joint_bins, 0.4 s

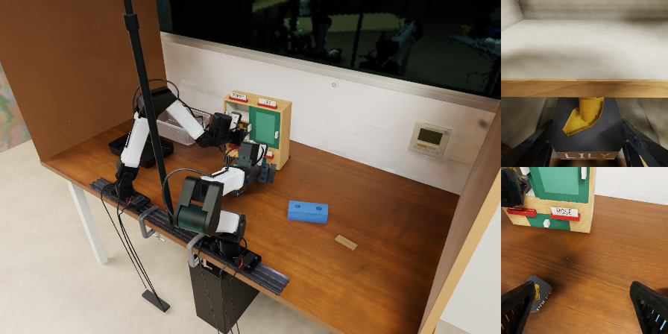R joints 14 44 20 -6 -1 -1, 280 -176 163, 84 23 -50, 26 -96 1, 92. L joints -28 117 60 38 -34 -11, 505 80 130, 95 11 -30, 12 -99 1, 60. Camera -598 -742 901, 67 47 -57, 57 -82 -1

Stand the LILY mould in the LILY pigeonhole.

128 128 128 128 128 128 255 130 131 133 126 130 129 53
